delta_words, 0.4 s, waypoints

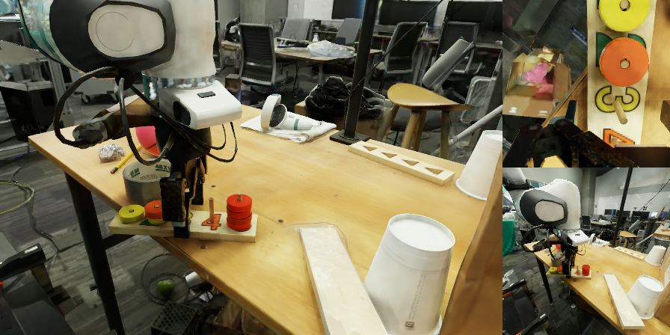R -87 291 413, -1 100 0, 9 0 100, 78. Camera 305, 1 44 90, 100 -2 0

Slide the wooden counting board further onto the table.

R left 1 down 1 near 4 tipaway 0 open 1
